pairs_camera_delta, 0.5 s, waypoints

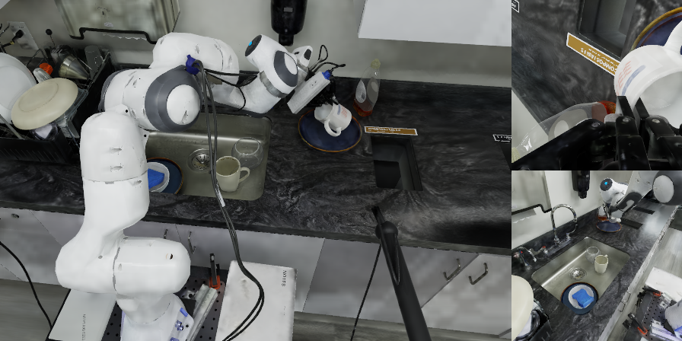R 250 -219 1159, 75 34 56, -64 55 53, 6. Camera 944, 0 -63 -78

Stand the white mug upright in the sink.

position x=-175 y=+56 z=-24 rotation rx=-14.0 ry=-26.8 rz=-11.7 grip=-6
